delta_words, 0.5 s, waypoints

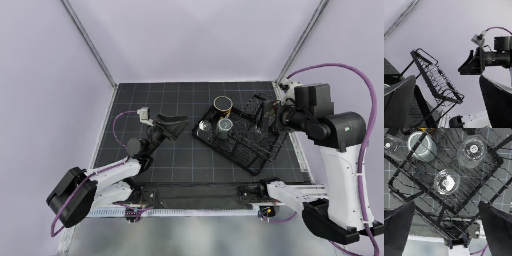R 279 512 311, -9 74 67, 100 5 7, 89. L -38 521 339, 67 -48 57, 10 -70 -71, 89. Camera 856, -2 87 50, 100 2 0

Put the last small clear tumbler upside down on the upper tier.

done
